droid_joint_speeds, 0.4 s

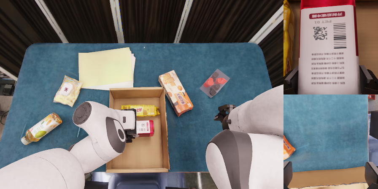R joints 0 -40 0 -153 0 112 45, 330 -253 311, -2 -1 -100, -100 0 2, 85. L joints -7 0 -22 -156 -64 158 70, 355 34 97, 2 -40 -91, -100 -9 1, 61. Camera 248 -4 876, 33 1 -94, 7 -100 1

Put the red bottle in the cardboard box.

[0.00, 0.00, 0.00, 0.00, 0.00, 0.00, 0.00, 0.00, -0.01, 0.22, -0.01, 0.07, -0.24, 0.13, 0.27, 0.47]
